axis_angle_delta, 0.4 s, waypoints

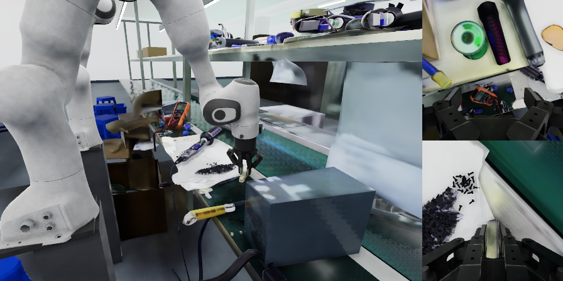R 555 -291 23, 14 14 -98, 70 -71 0, 17. L 629 350 616, 23 -6 -97, -27 -96 0, 85. Camera 147 -904 399, 38 86 -34, 91 -41 0

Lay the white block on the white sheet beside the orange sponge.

right position: -6.3 5.9 11.3; rotation: -0.79 -0.48 -0.38 3.1; gripper: 0.0
left position: 0.0 0.0 0.0; rotation: -0.33 0.43 0.84 0.1; gripper: 8.5
